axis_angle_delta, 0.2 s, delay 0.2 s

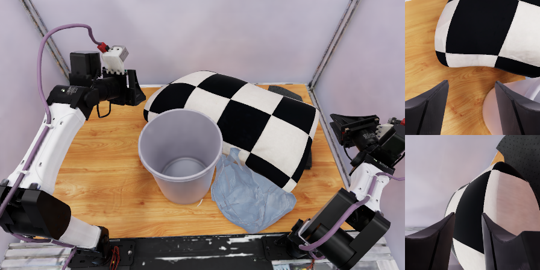R 329 -445 252, 98 3 -19, -17 -34 -93, 31. L 406 191 305, 74 -43 -52, -38 -90 20, 54. Camera -147 0 868, 57 -2 -82, -3 -100 1

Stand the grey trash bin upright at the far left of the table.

right gripper: 3.0
left position: -4.2 -2.6 1.0; rotation: 0.99 -0.04 0.10 10.1; gripper: 5.5
